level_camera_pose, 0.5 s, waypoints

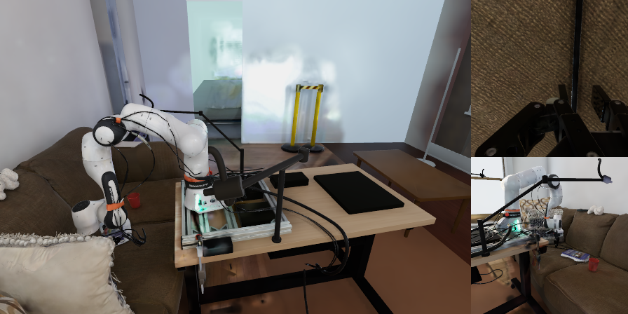R -650 954 889, 1 100 0, -75 1 -66, 32. Camera 989, 0 40 92, 100 0 0
R337739472501600500425501434032

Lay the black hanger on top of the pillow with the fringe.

R337744472501600500426500433032
